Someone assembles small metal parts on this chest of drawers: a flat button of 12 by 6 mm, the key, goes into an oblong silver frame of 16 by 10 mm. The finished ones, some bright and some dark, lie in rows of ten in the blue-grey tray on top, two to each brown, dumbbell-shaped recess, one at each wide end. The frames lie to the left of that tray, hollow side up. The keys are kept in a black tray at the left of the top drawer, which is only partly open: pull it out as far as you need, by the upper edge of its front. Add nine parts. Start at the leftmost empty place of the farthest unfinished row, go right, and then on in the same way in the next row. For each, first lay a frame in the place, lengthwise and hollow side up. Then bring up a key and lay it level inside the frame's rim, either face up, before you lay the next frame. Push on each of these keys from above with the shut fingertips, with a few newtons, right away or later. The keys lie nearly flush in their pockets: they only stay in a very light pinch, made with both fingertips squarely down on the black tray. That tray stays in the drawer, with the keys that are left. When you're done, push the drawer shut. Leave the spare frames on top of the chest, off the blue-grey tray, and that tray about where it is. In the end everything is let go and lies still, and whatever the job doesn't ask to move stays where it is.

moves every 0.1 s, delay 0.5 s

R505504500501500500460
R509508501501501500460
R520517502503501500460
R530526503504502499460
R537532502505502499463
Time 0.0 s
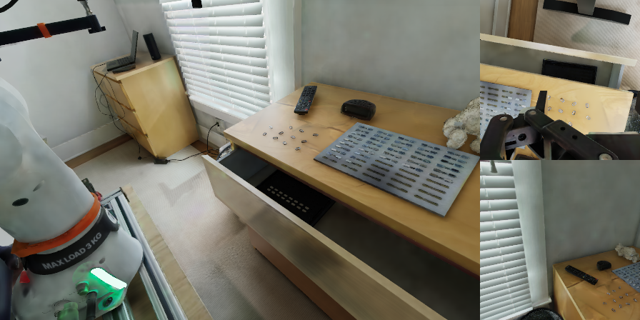C537 R485510388499597475425516564088e409439314

R540535502505502500473
R540535502505501500482
R540534503505501500492
R540533503505501499500
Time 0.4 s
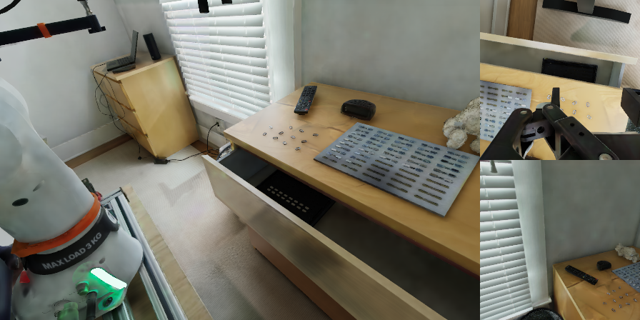C537 R487512388499597476426515565060e410439315

R540533504505501499500
R529524503504500499500
R530524503504500499500
R532525503505501499500
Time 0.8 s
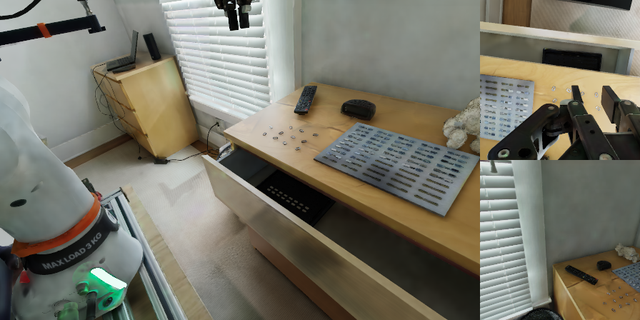C537 R499523389498598481428512568027e416439318

R536528504506501499500
R529522502505501500500
R530524503505501500500
R532525506505501500500
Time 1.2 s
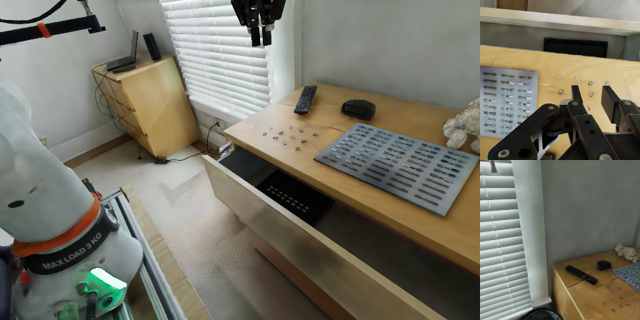C537 R509532389498599484429510570027e423440322

R537527508506501500500
R531521507505500500500
R533522507505501500500
R535523508506501500500
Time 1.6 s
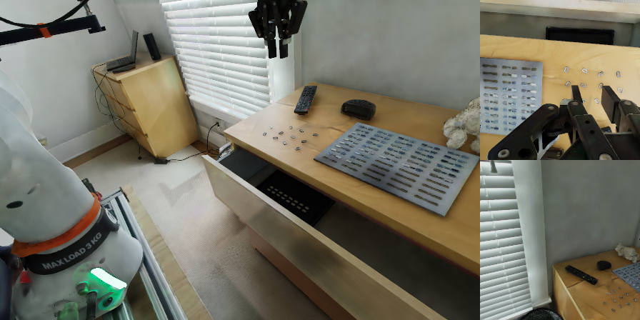C537 R517540389499599488431508572027e428441325

R536523509506501500500
R531519507505501500500
R529517507505501500500
R526514507504500500500
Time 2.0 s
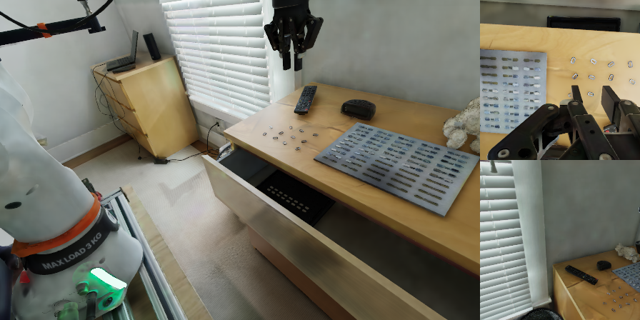C537 R525548389500600491432506573027e434443328

R524512507504500500500
R521510506504500500500
R519508506504500500500
R516505505503500500500
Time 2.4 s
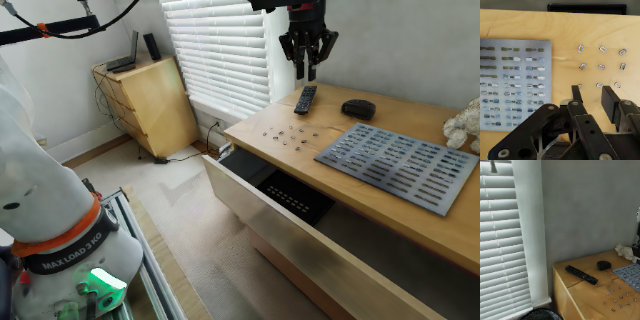C537 R532554390500600494433504574027e440445330

R515504505503500500500
R514504505503500500500
R515504505503499499500
R515505504503499499500
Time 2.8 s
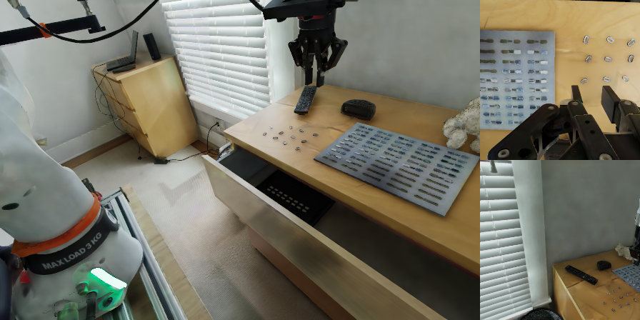C537 R537559391499600497434502575027e444447332

R513504504503499499500
R511502504
R509500504
R508498504
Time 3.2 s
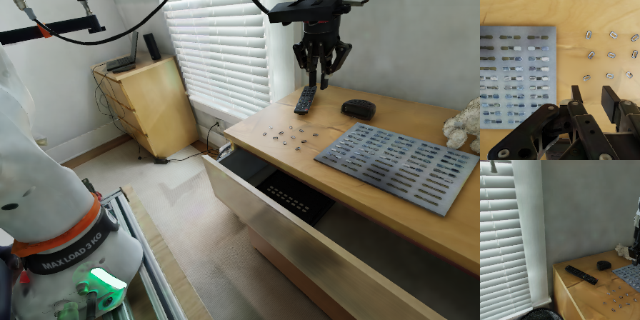C537 R539560391499600497434501575027e447448333

R507498503
R507498503
R506499502
R504500501
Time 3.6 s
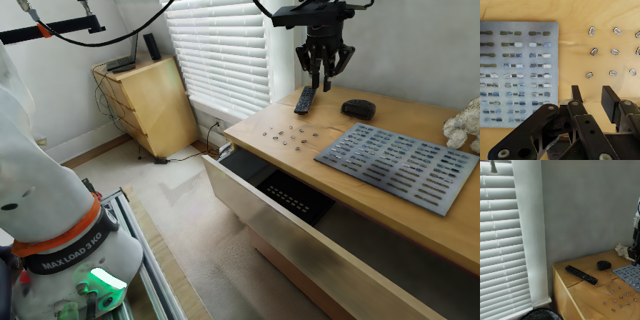C537 R541562391500600498434501575027e448449334

R502501501
hold
hold
hold
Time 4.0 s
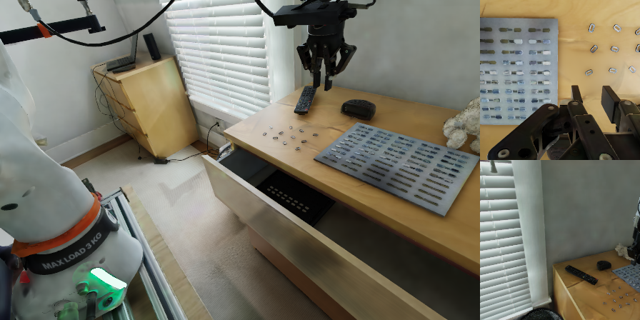C537 R542561392500600500434500575027e448449334

hold
hold
R499505502500498500500
R499510503500496500500
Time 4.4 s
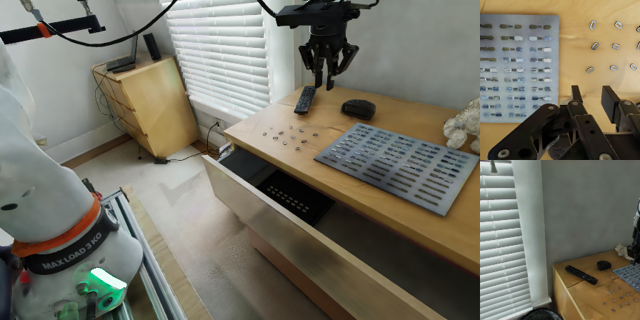C537 R543561392500600500434500575027e449449334

R499522506500492500500
R498533509500489501500
R496543511500486501500
R496549512500484500500
R496546511499484500500
R496546510499484500500
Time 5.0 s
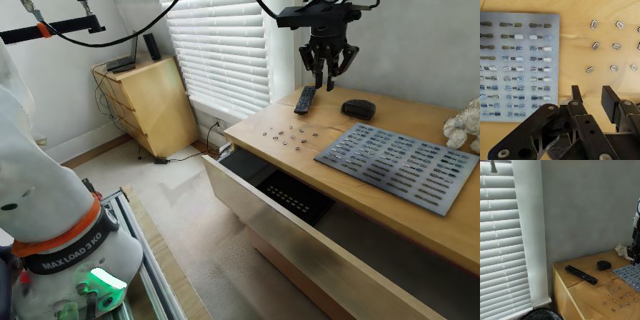C537 R543563392500600500431500573027e450450335

R496543509499484499500
R498538508499484499500
R499528505499488499500
R499522504499490499500
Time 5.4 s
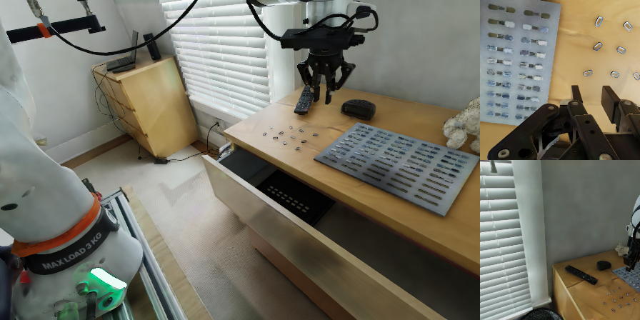C537 R543576396499600501421499562027e455454338

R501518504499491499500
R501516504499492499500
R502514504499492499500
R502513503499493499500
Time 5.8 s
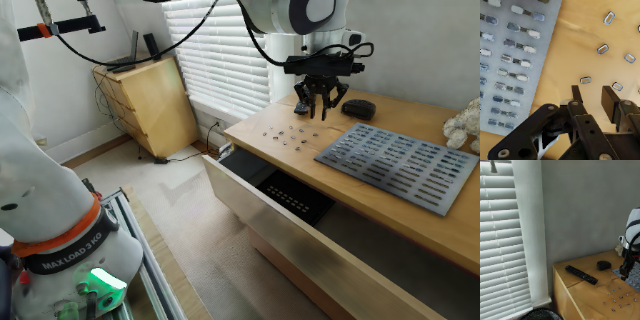C537 R541588399498600501413498550027e460459341

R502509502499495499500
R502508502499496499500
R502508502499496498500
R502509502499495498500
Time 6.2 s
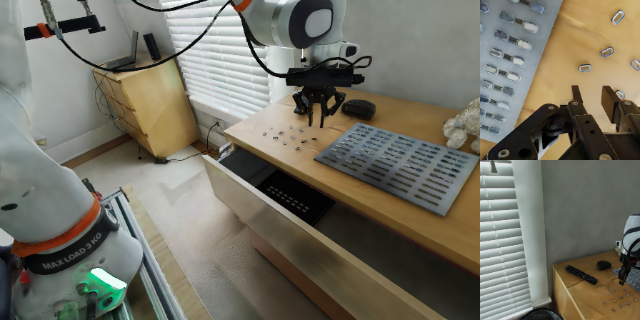C537 R541594400498600501410498543027e462461343

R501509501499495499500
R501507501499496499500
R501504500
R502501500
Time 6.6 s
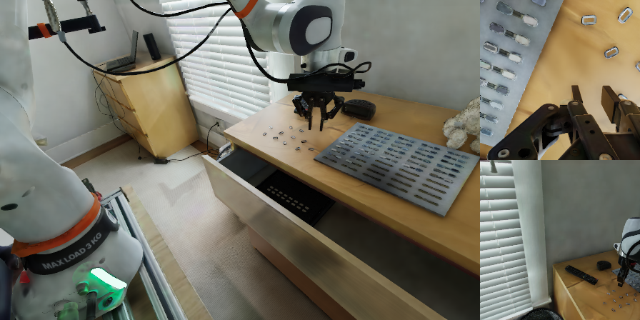C537 R541596401499600501408498540027e463463344

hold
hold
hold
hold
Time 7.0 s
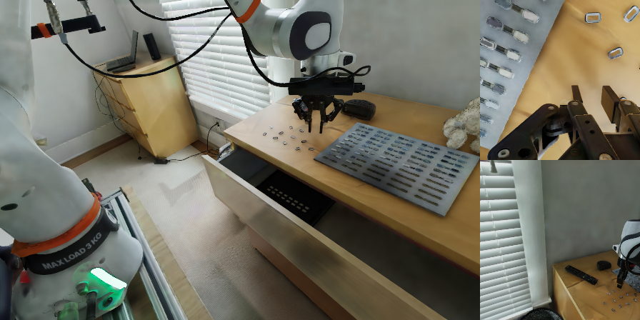C537 R541599402499600501407499537027e464464344

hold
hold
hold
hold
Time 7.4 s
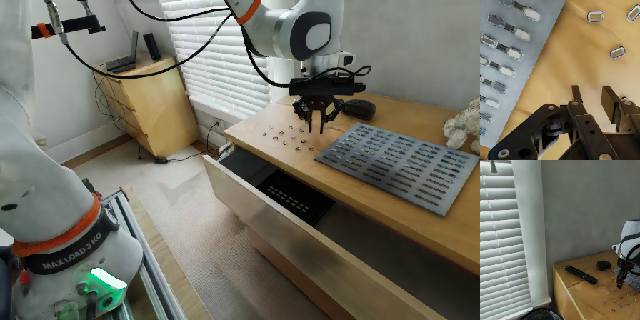C537 R541598402499600501407499536027e464464344

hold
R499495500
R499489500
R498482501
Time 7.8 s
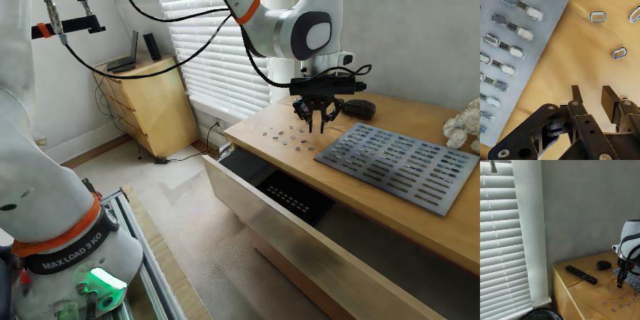C537 R542598401500600500406500535027e465464344

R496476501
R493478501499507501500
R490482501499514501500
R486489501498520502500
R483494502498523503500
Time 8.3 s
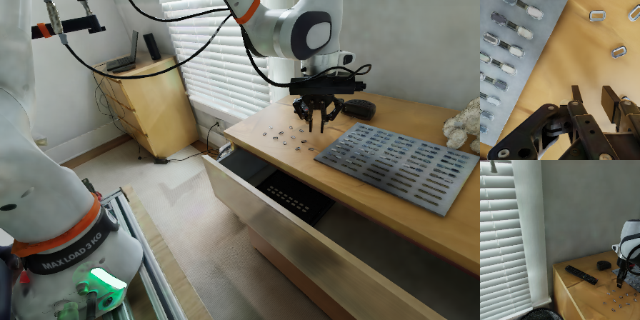C537 R542598402500600501407500535027e465464344

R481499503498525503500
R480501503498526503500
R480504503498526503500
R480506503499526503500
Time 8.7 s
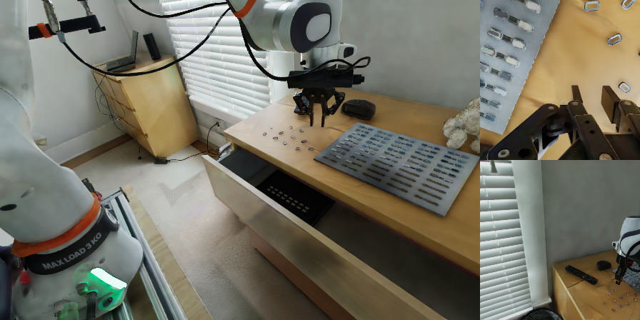C537 R543594404502600502411501545027e463463344

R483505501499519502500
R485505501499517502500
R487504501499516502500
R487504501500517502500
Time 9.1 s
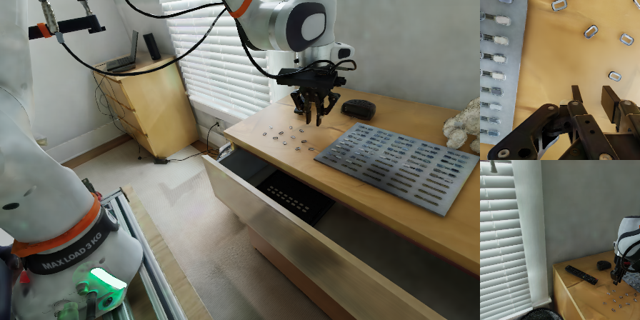C537 R540595406502600501423501563027e462463345

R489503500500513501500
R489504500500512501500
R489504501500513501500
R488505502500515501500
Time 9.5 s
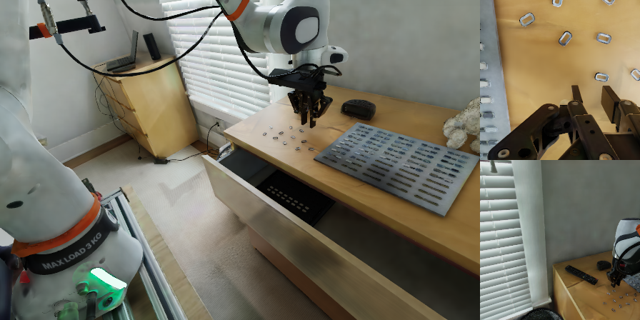C537 R537596408501600500437500577027e461463347

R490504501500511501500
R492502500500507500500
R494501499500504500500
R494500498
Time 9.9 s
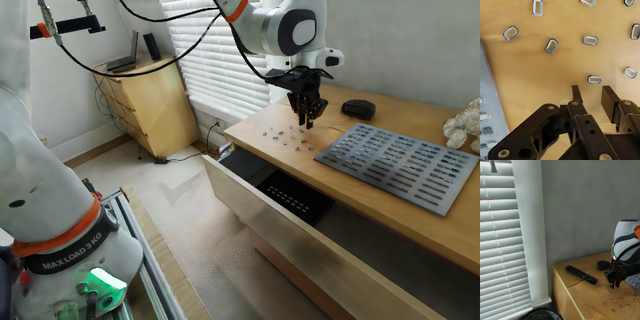C537 R535598409500600500449500586027e461463349

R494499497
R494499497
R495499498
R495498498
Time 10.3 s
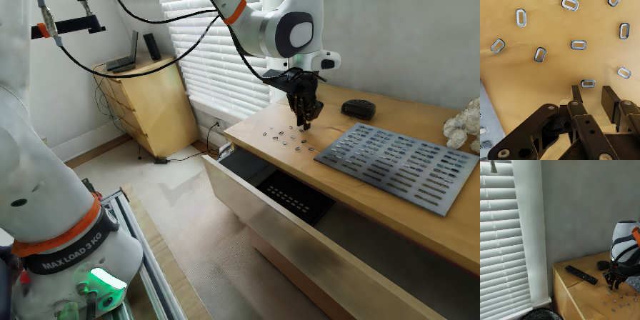C537 R534599410500600499456501590027e460464350

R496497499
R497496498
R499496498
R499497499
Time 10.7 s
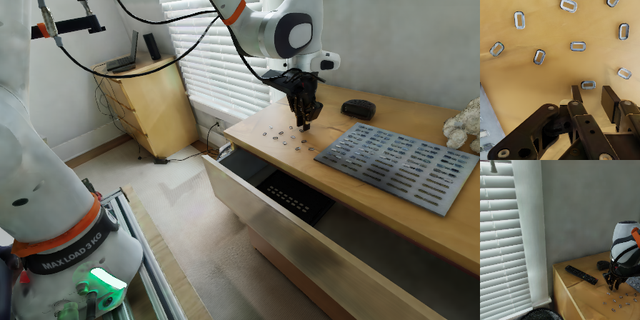C537 R534599410500600499457501590027e460464351

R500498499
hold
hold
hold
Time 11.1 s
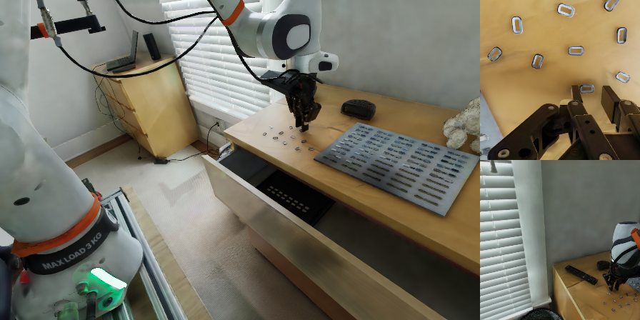C537 R533599410500600499458501591027e459464351

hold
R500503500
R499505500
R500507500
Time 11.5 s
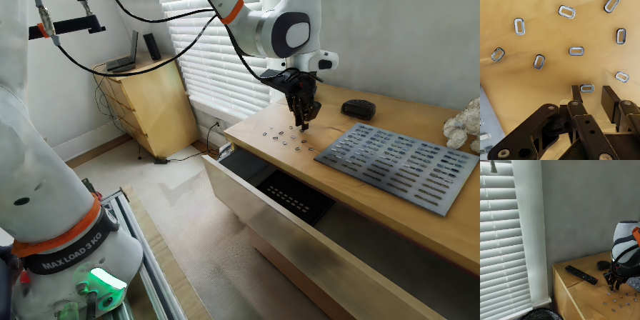C537 R533598410500600499458501591027e458463351

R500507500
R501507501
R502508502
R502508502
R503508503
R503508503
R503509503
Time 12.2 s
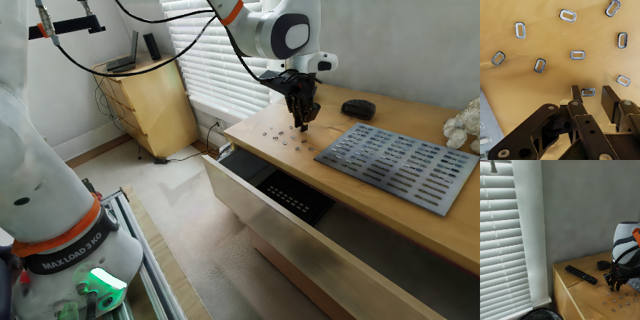C537 R532599409500600499458501591027e458463351

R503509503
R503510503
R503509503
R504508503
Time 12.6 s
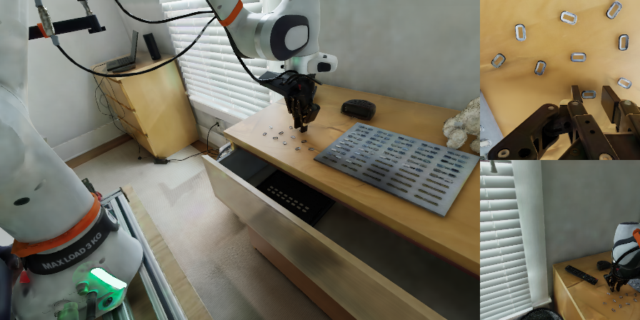C537 R532600409500600499458501591027e458463351

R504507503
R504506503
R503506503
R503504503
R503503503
